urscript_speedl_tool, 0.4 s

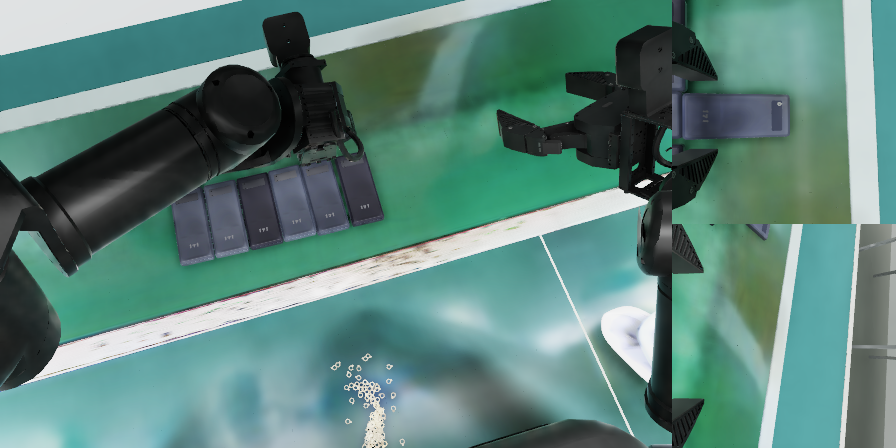R 251 621 416, -42 60 68, 86 2 51, 108. L -37 714 401, -7 96 28, 97 0 25, 65. Camera 743, 0 93 36, 100 0 0

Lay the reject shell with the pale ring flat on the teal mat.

speedl(in_tool([0.000, 0.000, 0.000, 0.00, 0.00, 0.00]), a=5) # right
rq_move(0) # right
speedl(in_tool([0.025, 0.000, 0.013, -0.01, 0.06, 0.00]), a=5) # left
rq_move(99) # left
